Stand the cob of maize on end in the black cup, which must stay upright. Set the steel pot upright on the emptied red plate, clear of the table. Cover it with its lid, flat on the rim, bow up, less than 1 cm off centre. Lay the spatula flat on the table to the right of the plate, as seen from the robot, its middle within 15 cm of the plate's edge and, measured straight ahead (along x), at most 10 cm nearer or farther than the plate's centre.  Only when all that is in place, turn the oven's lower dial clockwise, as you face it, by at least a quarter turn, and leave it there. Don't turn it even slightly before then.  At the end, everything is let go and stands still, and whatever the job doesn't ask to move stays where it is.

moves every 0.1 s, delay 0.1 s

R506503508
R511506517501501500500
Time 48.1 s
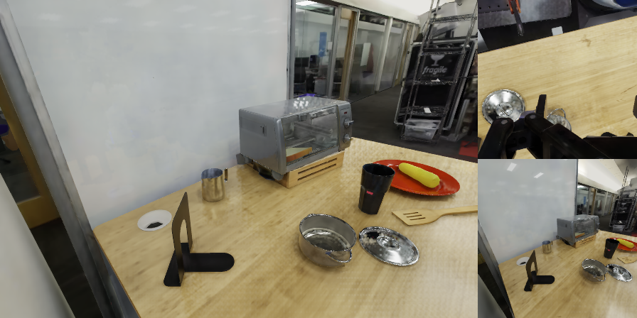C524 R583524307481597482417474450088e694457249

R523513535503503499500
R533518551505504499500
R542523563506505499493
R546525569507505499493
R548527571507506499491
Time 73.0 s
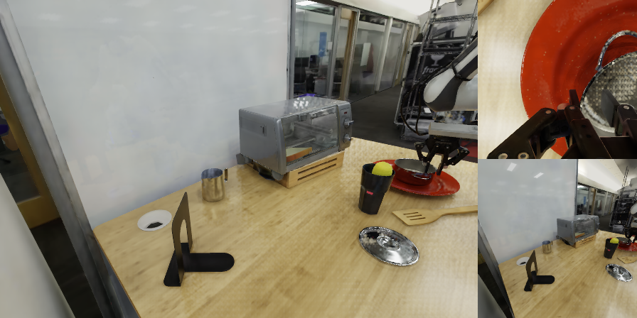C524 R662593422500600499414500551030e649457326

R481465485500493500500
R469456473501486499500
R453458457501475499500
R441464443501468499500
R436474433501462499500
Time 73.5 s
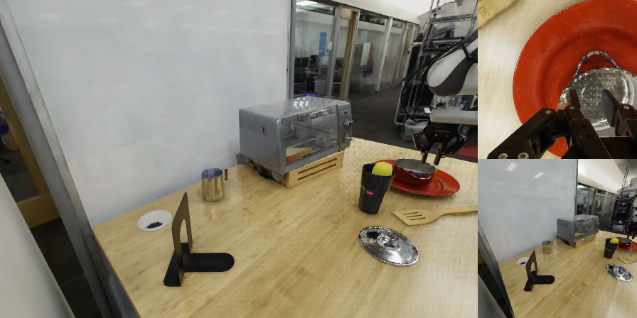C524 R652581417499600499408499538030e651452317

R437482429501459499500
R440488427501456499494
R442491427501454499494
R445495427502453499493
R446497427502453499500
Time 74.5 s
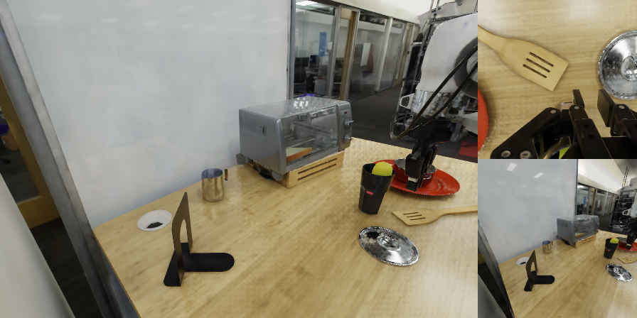C524 R604574368500600497424498435022e659443288

R455513460503472501500
R467512472503480501500
R475511481503485501500
R484509491502491501500
R491509497502495501500
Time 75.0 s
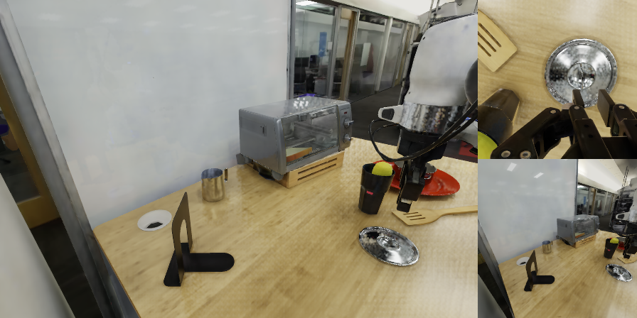C524 R589576354501600498447499415022e658443286

R495508500502497501500
R496508501
R496508501
R496508501
R497507501
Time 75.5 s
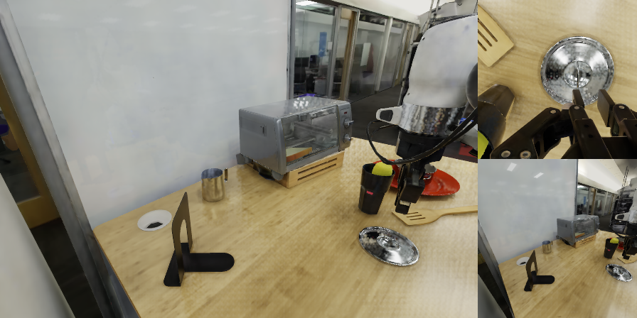C524 R588577353501600499450499414022e657443286

R498505501
R500503502
R501501502
R502499502
hold
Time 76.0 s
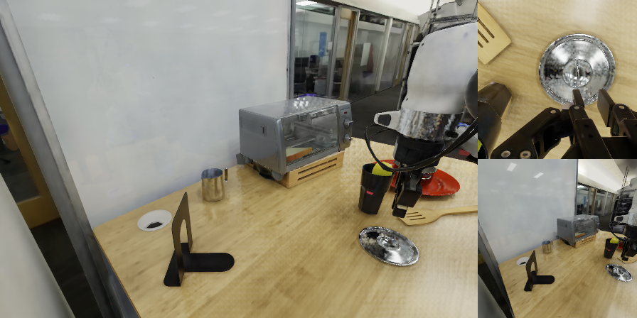C524 R587579353500600500451500413022e656443288

hold
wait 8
R498510501
R496522503500499500500
R495537504500498500500
R495549504499497500500
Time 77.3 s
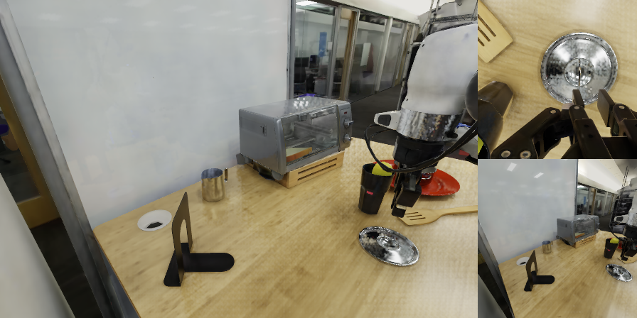C524 R587580354500600501451501413022e655443289

R497552503499497499500
R498549502498497499500
R498540502
R498531502
R498522501
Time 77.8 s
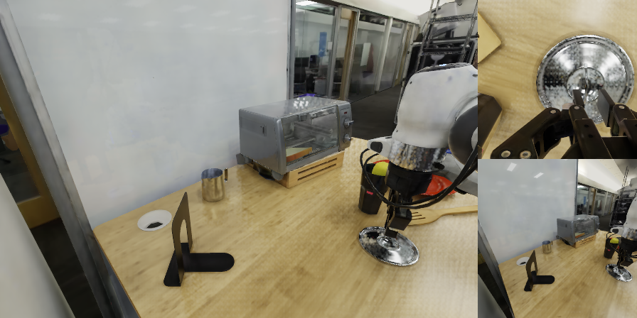C524 R587594354501600501453502412022e645446296

R498516501
R499511500
R500509498
R500508499
R500507499
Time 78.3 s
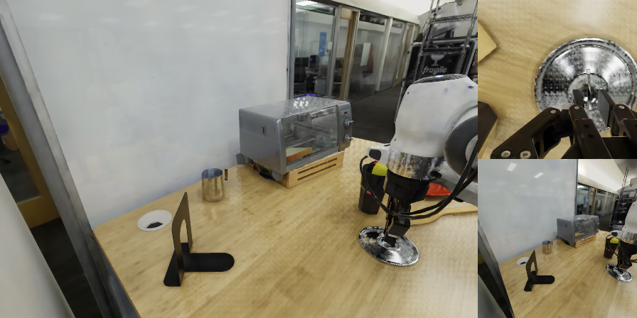C524 R587597354501600501453502412022e642447299

R499507499
R500507499
R500507499499500501477
R500507499499500501477
R500507499499499501480
R500505499499499501489
R500503499
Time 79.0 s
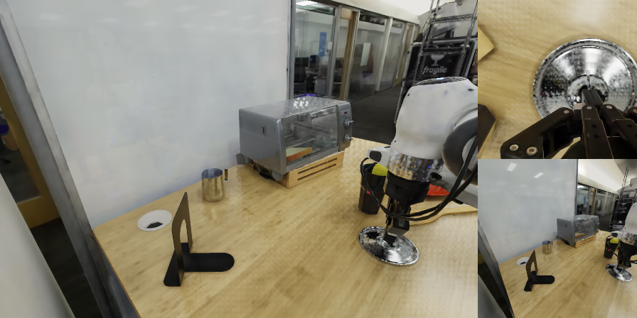C524 R587599354500600500453500412003e641447299

R500503499
R500503499
R500503499
R500503499
R500503499
R500503499
R500503499
R500503499
R500503499
R500503499
R500503499
R500503499
R500503499
R500503499
R500503499
R500503499
R506495497
R511487495
R531476492500502499497
R549466489500504499497
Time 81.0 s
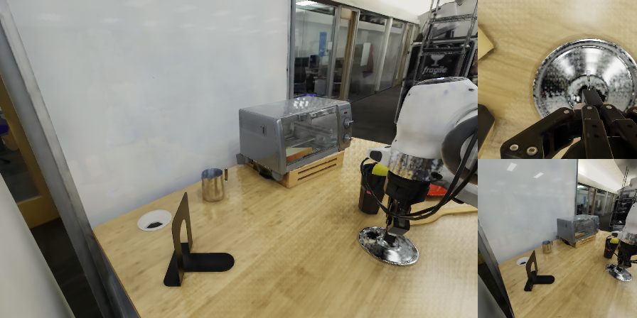C524 R588598354500600500453500412002e643447298

R567458499500505499497
R577454509501506500497
R575455529501507500497
R570459543501508500497
R559464557501508500497
